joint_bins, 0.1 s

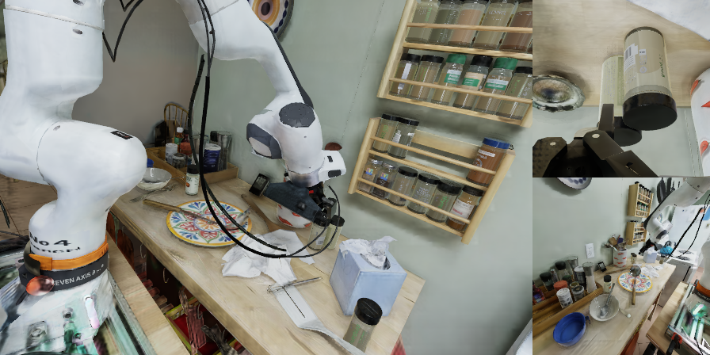R joints 43 1 -56 -142 76 168 -92, 534 -162 145, 56 5 -83, -9 100 0, 68. Camera -86 -517 503, 69 62 -37, 71 -68 18

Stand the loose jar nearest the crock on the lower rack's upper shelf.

129 128 127 128 128 128 128 197
